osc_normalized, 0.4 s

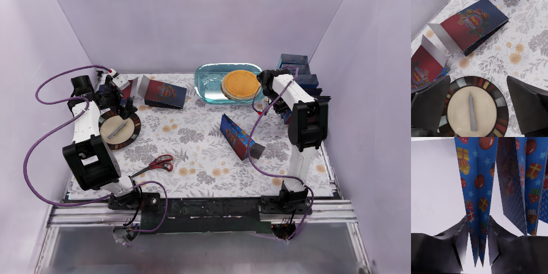R 389 -377 174, 9 -73 -68, 100 5 8, 25. L 359 343 200, 68 -55 -49, -69 -71 -15, 90. Camera -220 27 942, 49 0 -87, 2 -100 1

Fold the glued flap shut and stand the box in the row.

[0.000, -0.001, -0.055, -0.006, 0.002, 0.002, 1.00, 0.000, 0.000, 0.000, 0.000, 0.000, 0.000, -0.98]
